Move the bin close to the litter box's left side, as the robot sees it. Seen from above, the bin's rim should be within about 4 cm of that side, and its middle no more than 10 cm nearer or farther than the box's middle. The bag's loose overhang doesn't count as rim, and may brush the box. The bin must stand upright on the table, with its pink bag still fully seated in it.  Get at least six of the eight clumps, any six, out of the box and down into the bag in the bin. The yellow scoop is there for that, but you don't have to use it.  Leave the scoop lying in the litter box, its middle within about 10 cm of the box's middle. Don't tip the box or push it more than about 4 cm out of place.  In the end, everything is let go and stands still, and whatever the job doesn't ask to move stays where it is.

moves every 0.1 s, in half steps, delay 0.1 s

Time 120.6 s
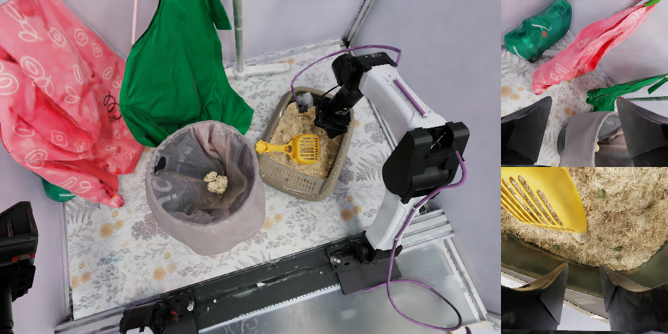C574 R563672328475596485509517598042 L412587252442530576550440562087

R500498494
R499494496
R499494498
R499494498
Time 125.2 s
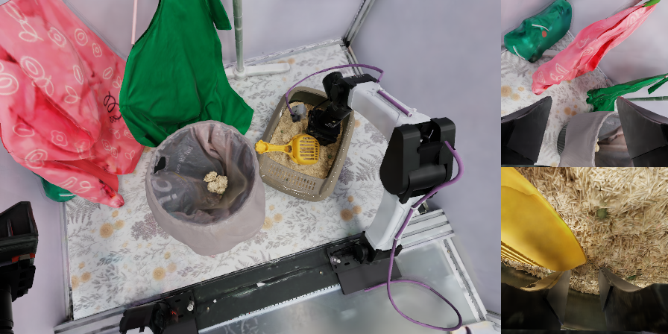C574 R561686326475596488518517597033 L412587252442530576550440562087

R501504490496500501488
R501504490496500501494
R502504492496500501494
R509492492496500501494
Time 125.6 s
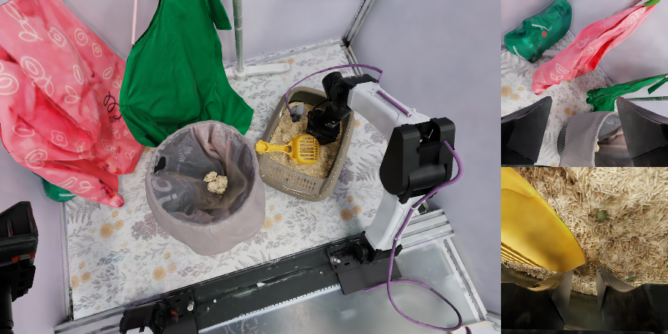C574 R560686326475596488518516597029 L412587252442530576550440562087

R514482496496500501504
R521470498
R529460500
R531432507502500501500
R534408520510500501500
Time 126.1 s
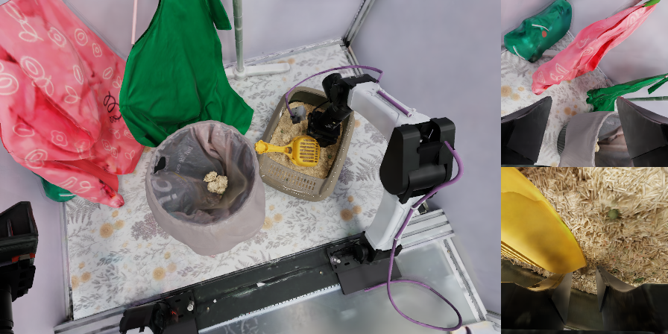C574 R561685323474595484517521596030 L412587252442530576550440562087

R519368520521504508500
R502332513527506514500
R499350512525504514500
R473348500525508520500
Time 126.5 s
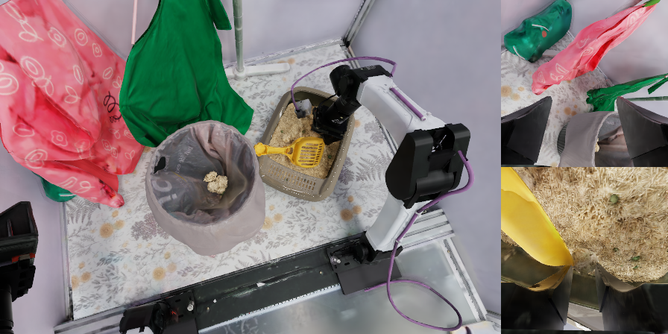C574 R561674323471595487517518597030 L412587252442530576550440562087

R453360484522510523500
R431362465519514528500
R414348460521516533500
R404344457522518538500
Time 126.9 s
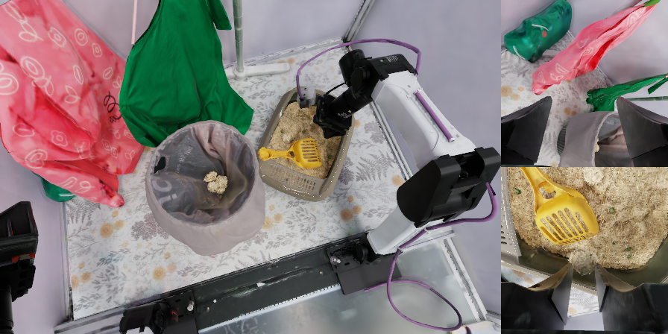C574 R554657321460592497518511598030 L413587252442530576550440562087

R405348455522520540500
R406352458520520539500
R404352464522520540500
R402350471523522542500
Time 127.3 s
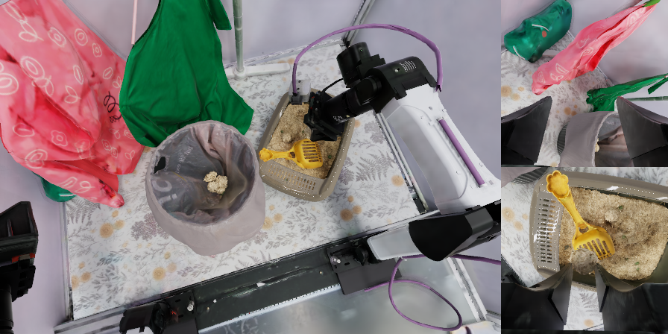C574 R539639311446584504522509597030 L413587252442530576550440562087

R400344477527522543500
R430372496525520535500
R426370497527520535500
R418368495527522535500
